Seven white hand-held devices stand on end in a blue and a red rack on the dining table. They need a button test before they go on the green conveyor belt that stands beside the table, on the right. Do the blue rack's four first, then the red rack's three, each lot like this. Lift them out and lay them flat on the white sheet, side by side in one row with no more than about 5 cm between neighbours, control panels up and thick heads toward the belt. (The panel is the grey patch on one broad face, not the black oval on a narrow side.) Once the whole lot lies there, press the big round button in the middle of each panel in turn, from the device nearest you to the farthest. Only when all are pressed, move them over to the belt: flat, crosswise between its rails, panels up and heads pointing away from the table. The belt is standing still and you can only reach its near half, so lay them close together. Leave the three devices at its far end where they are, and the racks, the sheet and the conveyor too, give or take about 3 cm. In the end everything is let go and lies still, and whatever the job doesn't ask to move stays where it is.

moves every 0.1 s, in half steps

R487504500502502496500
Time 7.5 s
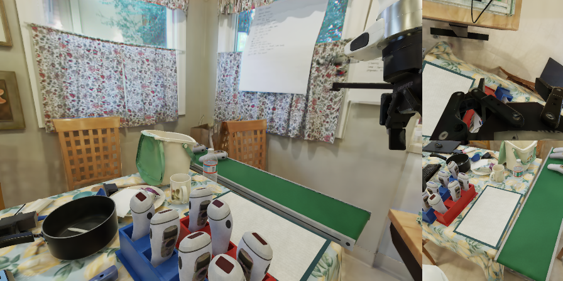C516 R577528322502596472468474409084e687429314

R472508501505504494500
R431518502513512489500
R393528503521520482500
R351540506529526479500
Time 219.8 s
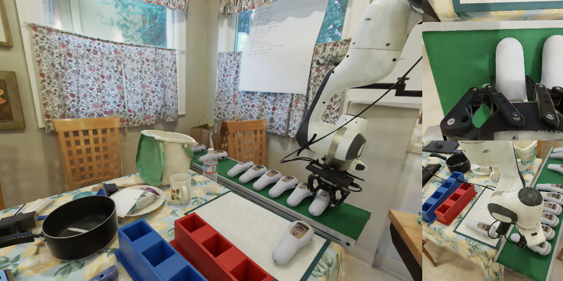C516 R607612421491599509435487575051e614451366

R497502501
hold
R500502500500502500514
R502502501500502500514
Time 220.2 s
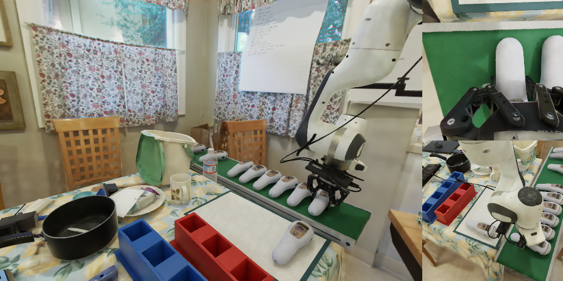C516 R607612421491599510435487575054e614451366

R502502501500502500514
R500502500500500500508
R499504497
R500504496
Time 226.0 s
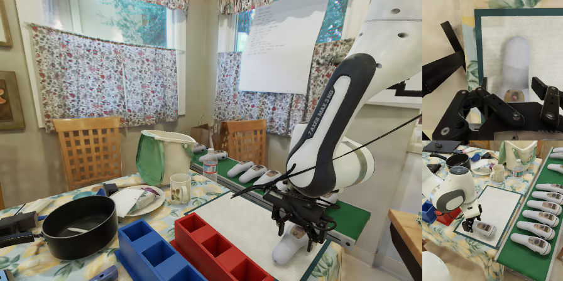C516 R563613371502600499430502571075e596450329

R487546511
R486528509
R486518506
R487512507
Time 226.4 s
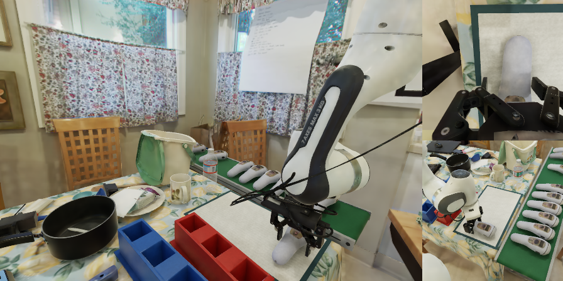C516 R563616371502600499430502571075e594453330

R490510506502502505460
R492510507503502504460
R495510506503500504460
R495510504502500501460
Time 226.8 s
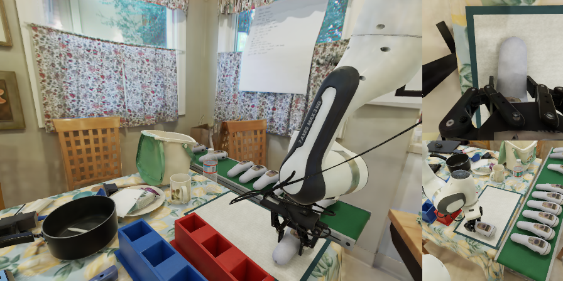C516 R561617372500600500430500572053e593454331

R500508500500500500460
R503508499500500500460
R503508499500500500460
R503508499498500499460
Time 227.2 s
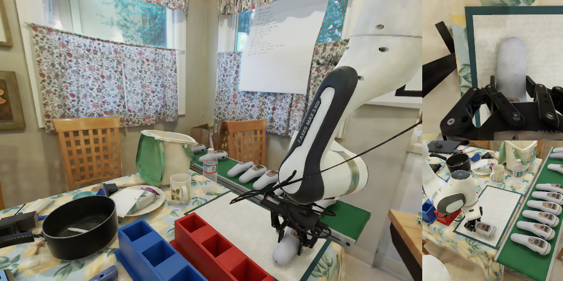C516 R561617372499600500430499572051e593454331

R503508499
R503508499
R503508499
R503508499
R503496499
R503484499
R517450507
R531414514
R571394533
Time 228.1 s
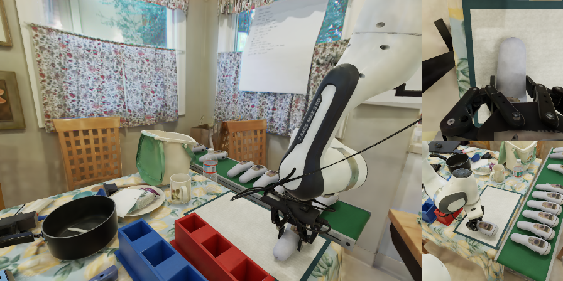C516 R563614376500600502430499571051e595452331

R605382537
R642402543496504500490
R665426547493502501490
R676450551493502501490
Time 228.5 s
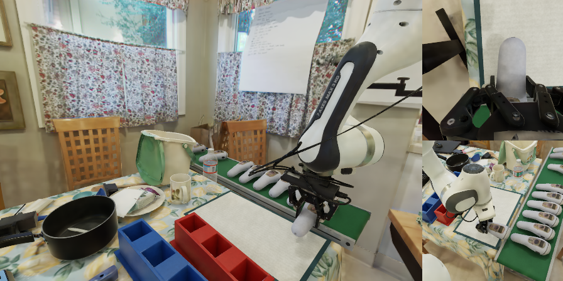C516 R581604386502600502431499572051e605443335

R675462562495502502490
R671468569495502504490
R664470570497502505490
R642472561497502505490
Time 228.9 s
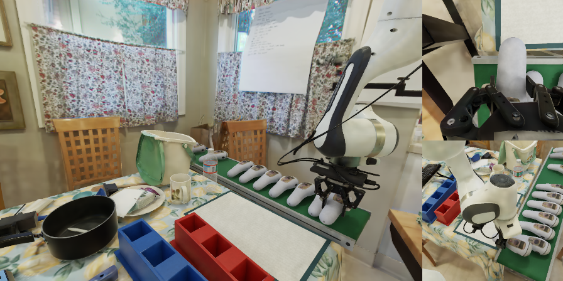C516 R608602399503600500432502573051e614440346

R623474553499502506490
R581494531499500506490
R549514514499500506490
R517524502
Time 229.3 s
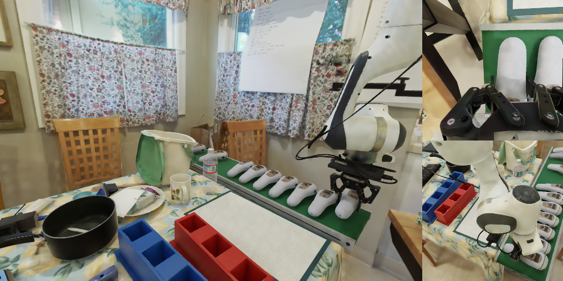C516 R623603405501600500433501574051e619440354

R499532502
R495524502
R494516503
R497504505
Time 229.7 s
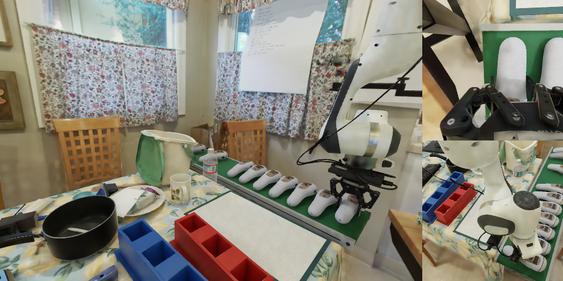C516 R622607404500600499432501573051e618442358

R499498506
R499494506
R500492504
R500492504
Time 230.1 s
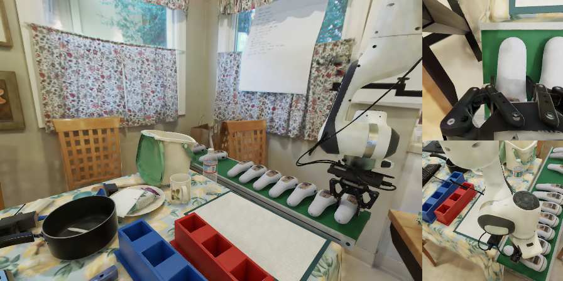C516 R622607405501600500432501573051e618443358

R499492502
R497494501
R498494499
R498494499
R498494499
R498494499
R499496497
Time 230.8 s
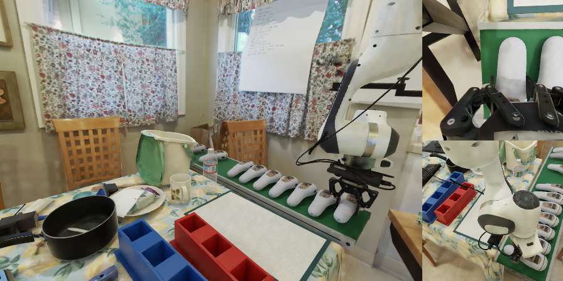C516 R622607405500600500432500573051e618443358

R502496496
R503498495
R503500495
R503500495
R502500496
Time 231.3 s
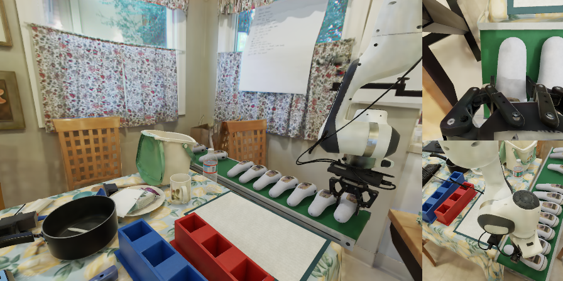C516 R622606405500600500432500574051e618442358

hold
hold
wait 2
R499514502
R498528504
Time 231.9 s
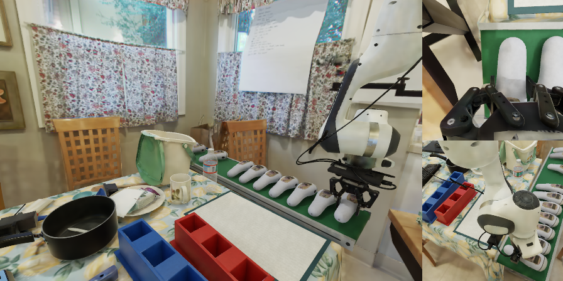C516 R622606405500600500433500574051e618442358

R496536503
R496542507
R498540512
R500536513
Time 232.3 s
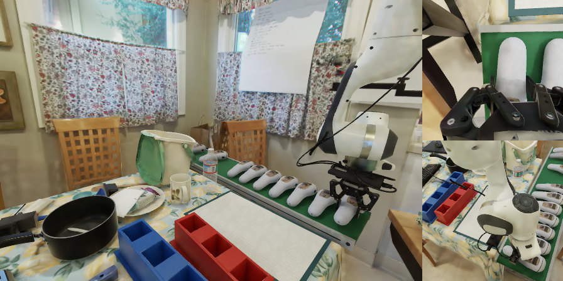C516 R622609404499600500433500574051e618444360

R500530513
R499526511
R497522510
R498520508
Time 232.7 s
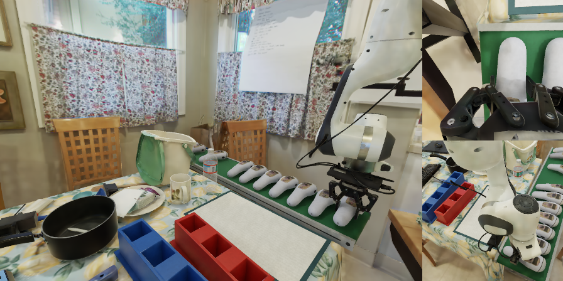C516 R622610405499600500433500574051e617445361

R500520509501500498514
R502516505501500498514
R503510504501500498514
R502504501500500500508
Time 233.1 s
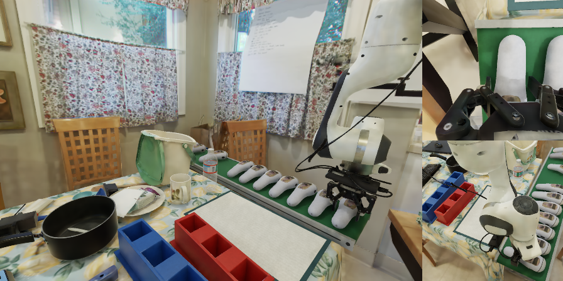C516 R622612406500600501433500574065e616447363

hold
R497498496
R497498496
R497498496
R499498497
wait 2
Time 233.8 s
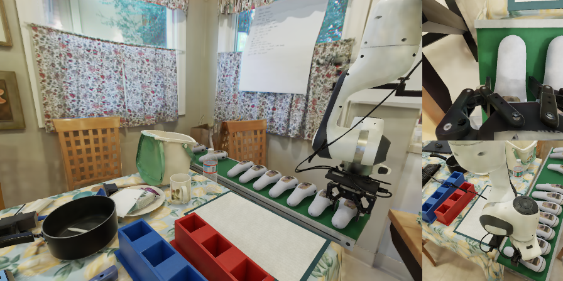C516 R622612406500600500433500574065e616447364

R503494495498500499511
R504490493498500499511
R505480491498500499508
R505470491
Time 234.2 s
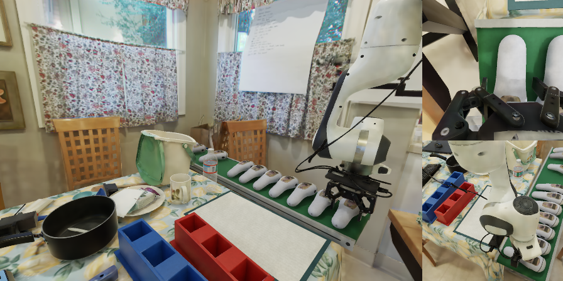C516 R622612406501600501432500574076e616447363

R505454491
R500444487
R496424482
R495408479
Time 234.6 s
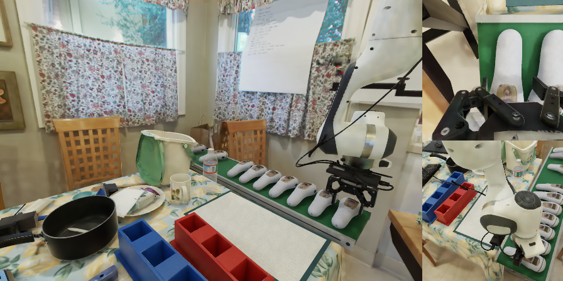C516 R623606408502600502432500573076e618443358

R481396484
R467390485495504504500
R435398495495504506500
R409410507495504506500
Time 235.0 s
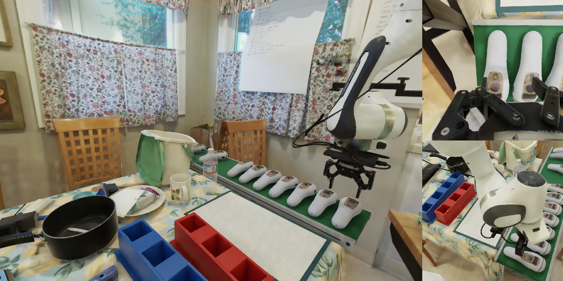C516 R618592411502600502432500573076e623434347

R397430516495504504500
R398446528495504502500
R423466527496504498508
R450482523497504496508
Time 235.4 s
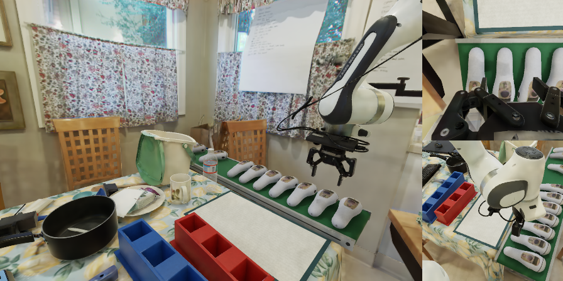C516 R603584415497600501432497573081e626432342

R479494514497502494506
R499502506497502492500
R504504502497502492500
R504504500497502492500
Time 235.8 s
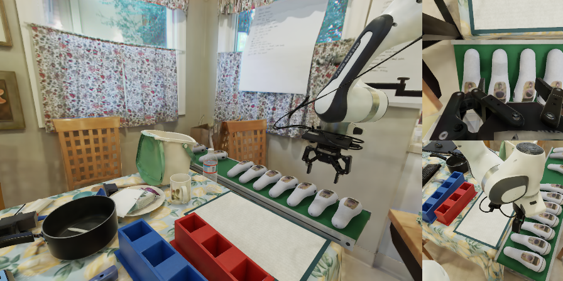C516 R601583416497600501432497573084e625432342

R504502500497502494500
R503500499497502494500
R502500501498502495500
hold
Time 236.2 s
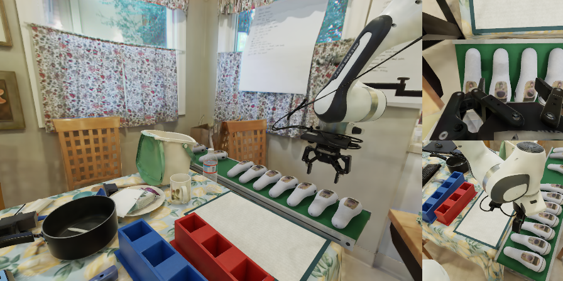C516 R601583416500600500433499574084e624432342

hold
hold
hold
hold
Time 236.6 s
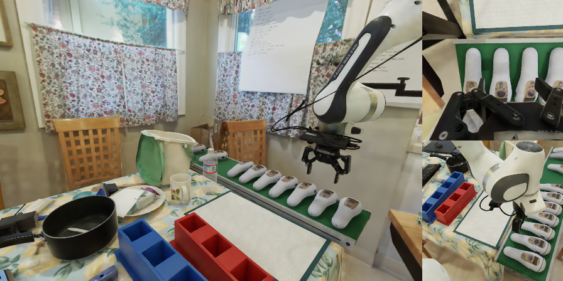C516 R602584416501600500433500574084e623433342

hold
hold
hold
hold
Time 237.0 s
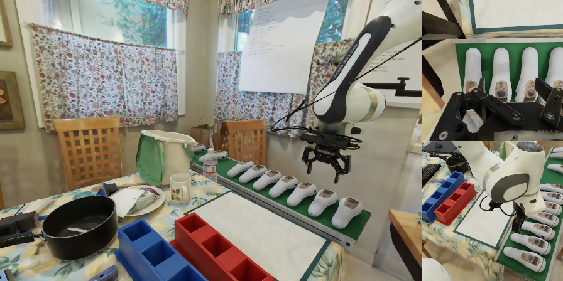C516 R602584416501600500433500574084e623433342

hold
hold
hold
hold
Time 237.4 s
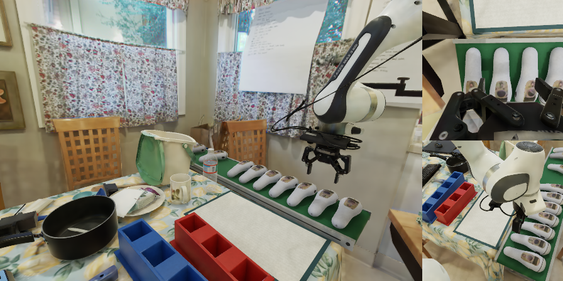C516 R602584416501600500433500574084e623433342

hold
hold
hold
hold
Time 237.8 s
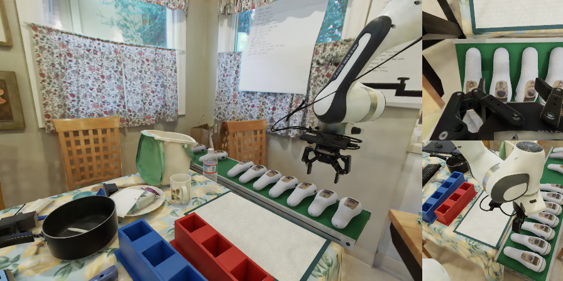C516 R602584416501600500433500574084e623433342

done
